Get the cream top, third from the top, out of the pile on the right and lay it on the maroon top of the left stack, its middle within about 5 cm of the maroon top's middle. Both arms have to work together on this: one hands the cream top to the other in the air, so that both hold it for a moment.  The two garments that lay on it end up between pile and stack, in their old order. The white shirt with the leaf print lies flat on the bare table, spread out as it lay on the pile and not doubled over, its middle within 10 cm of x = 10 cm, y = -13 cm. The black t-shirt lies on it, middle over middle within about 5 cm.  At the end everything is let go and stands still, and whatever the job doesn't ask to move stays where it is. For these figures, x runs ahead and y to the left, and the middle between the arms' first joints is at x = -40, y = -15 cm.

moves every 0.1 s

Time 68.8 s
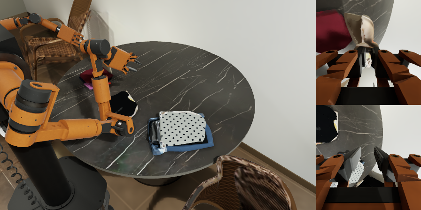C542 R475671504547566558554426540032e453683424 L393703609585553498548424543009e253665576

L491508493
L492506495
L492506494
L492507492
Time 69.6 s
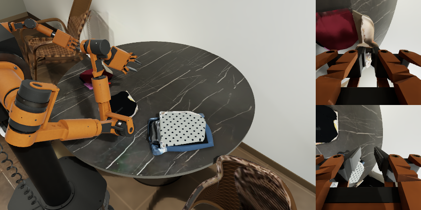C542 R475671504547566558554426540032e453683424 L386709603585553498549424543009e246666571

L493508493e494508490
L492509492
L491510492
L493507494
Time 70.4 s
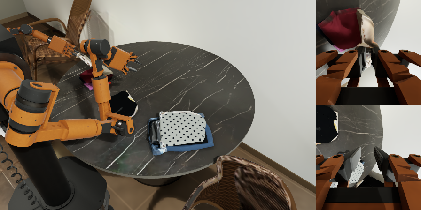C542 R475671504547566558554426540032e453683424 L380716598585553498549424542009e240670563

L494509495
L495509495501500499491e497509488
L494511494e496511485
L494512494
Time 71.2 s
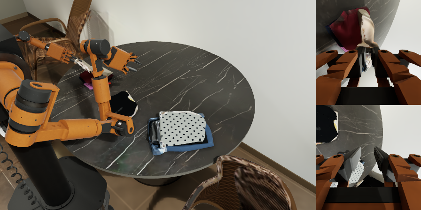C542 R475671504547566558554426540032e453683424 L376724594587550499546420539009e238675555

L499514498501499498491
L499512499
L499508499
L500507500501500499491
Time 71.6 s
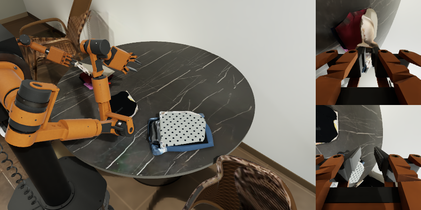C542 R475671504547566558554426540032e453683424 L376729593588548501544419539009e238678552

L501508500502500498491e504510490
L501508500e505510490
L501507500501500498491
L500507500
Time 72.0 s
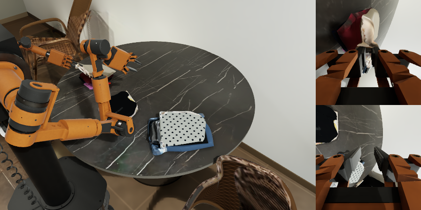C542 R475671504547566558554426540032e453683424 L376732593589546502542417537009e239682548

L500506500
L501505500501500499491
L501504500
L500503500
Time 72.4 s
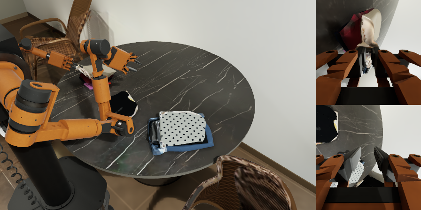C542 R475671504547566558554426540032e453683424 L376734593589545502541416536009e240683547

L500503500501500499491
L501504500
L501504500
L501503500500501499491
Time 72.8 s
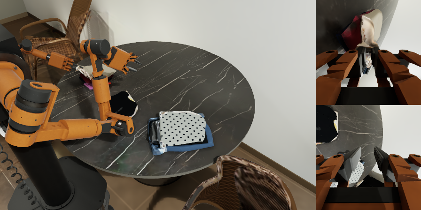C542 R475671504547566558554426540032e453683424 L376736593590544503540416535009e241684545

L500503500
L500503500501500499491
L501502500
L501502500
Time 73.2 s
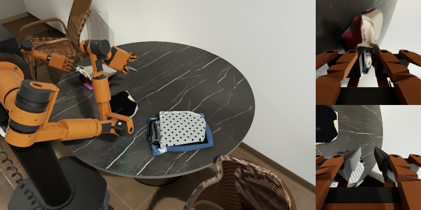C542 R475671504547566558554426540032e453683424 L376737593590543503540415534009e242686544

L500502501
L500503500
L501503500
L501502500501500499491
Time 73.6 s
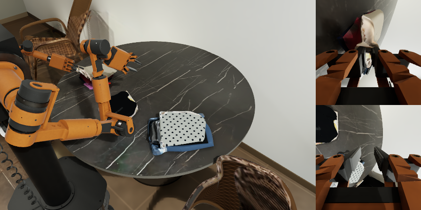C542 R475671504547566558554426540032e453683424 L376738594590543503539414534009e242686544

L500502500e503505494
L500502500
L501502500
hold
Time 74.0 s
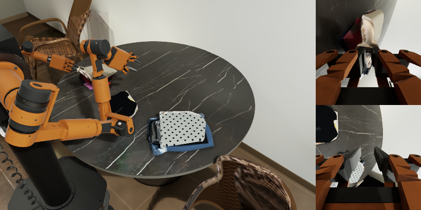C542 R475671504547566558554426540032e453683424 L377739594591542503538414534009e243688543

hold
hold
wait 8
L501498500500500499522
L502496501500500499522
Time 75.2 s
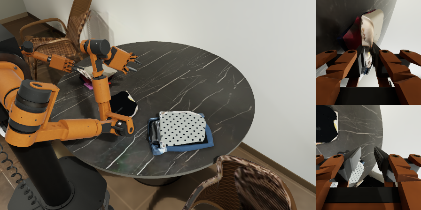C542 R475671504547566558554426540032e453683424 L377738594591541503538414533018e244688543

L501497501500500500519
L500499501500500500506
L494500499
L488500497
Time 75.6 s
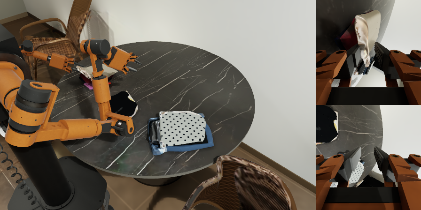C542 R475671504547566558554426540032e453683424 L376737595591541503537413533029e243688542

L487500497
L487501496
L487501496
L487501496
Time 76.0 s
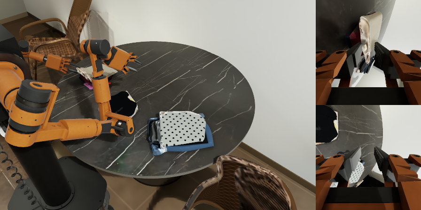C542 R475671504547566558554426540032e453683424 L371737593591541503537413533029e240687539

L487500496
L487500496
L490495497
L493490498
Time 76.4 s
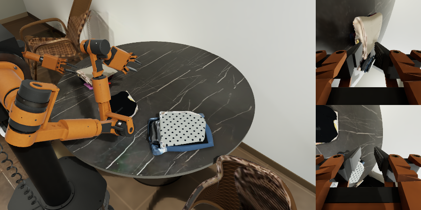C542 R475671504547566558554426540032e453683424 L366736592591541503537413533029e236685536

L494489498
L493489498e494497494
L493488498e494498494
L496492499
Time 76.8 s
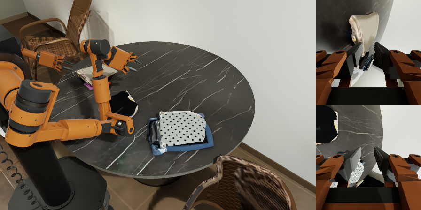C542 R475671504547566558554426540032e453683424 L363731591591540503537413533029e233684535

L497493499
L496489499
L495487499
L495487499
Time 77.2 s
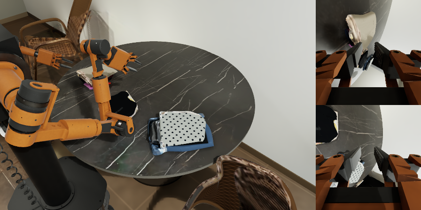C542 R475671504547566558554426540032e453683424 L362726590591540503537413533029e230681535

L496488498
L496488498
L496491499
L496491500e498500496
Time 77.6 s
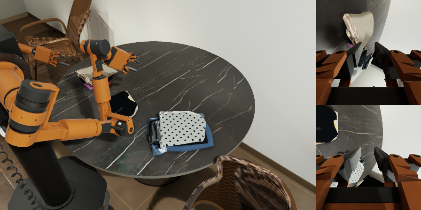C542 R475671504547566558554426540032e453683424 L360721590591541503537413533029e228679535

L496489499e498499496
L496487499
L496487499
L496488499
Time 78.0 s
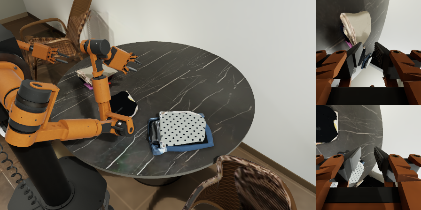C542 R475671504547566558554426540032e453683424 L358715590591541504537413533029e226678534

L496488498
L497491499
L498497500
Le502504496
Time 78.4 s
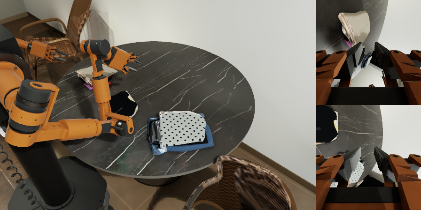C542 R475671504547566558554426540032e453683424 L357713589591541503538413533029e224676534

Le502504497
hold
hold
hold
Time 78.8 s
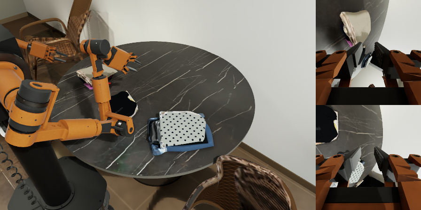C542 R475671504547566558554426540032e453683424 L357713588591541503538414534029e225677533

hold
hold
hold
hold
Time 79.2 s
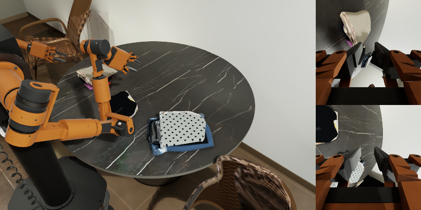C542 R475671504547566558554426540032e453683424 L357713588591541503538414534029e225677533

hold
hold
hold
hold
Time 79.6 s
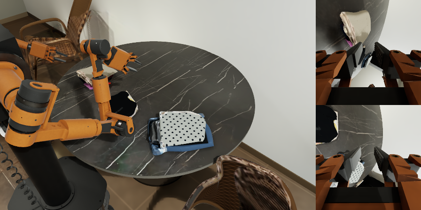C542 R475671504547566558554426540032e453683424 L357713588591541503538414534029e225677533

hold
hold
hold
hold
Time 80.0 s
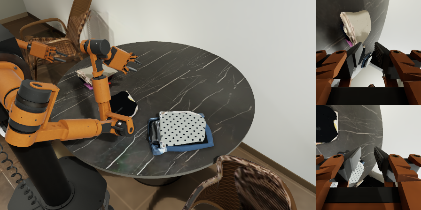C542 R475671504547566558554426540032e453683424 L357713588591541503538414534029e225677533

done
